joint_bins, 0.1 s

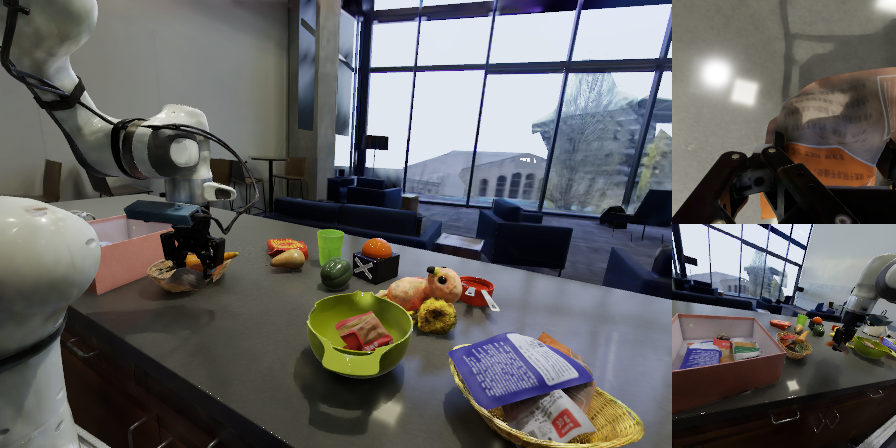R joints 11 -24 4 -161 3 138 3, 344 86 94, 0 -1 -100, -14 99 -1, 63. Camera -127 -444 382, 89 39 -23, 41 -91 4

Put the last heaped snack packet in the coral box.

129 128 128 129 128 127 129 181
